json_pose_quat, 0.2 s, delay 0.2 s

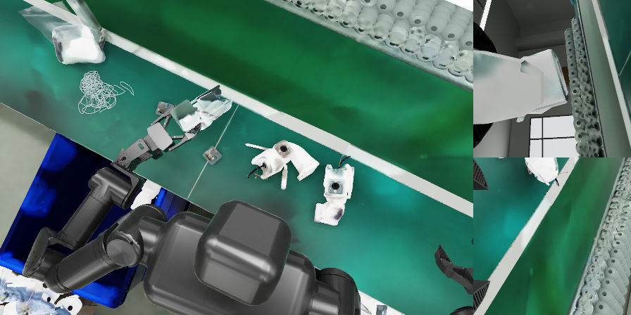R 269 -537 619, 70 42 -58, 52 -85 0, 94. L 366 260 594, 83 -55 4, 55 83 12, 60. Camera 85 20 1554, 20 7 -98, 34 -94 0
{"right": {"position": [0.269, -0.537, 0.619], "rotation": [0.123, -0.854, -0.242, -0.443], "gripper": 0.094}, "left": {"position": [0.366, 0.260, 0.594], "rotation": [0.700, 0.242, 0.651, -0.165], "gripper": 0.060}}

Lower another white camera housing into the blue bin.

{"left": {"position": [0.365, 0.257, 0.594], "rotation": [0.575, -0.029, 0.697, -0.428], "gripper": 0.020}}
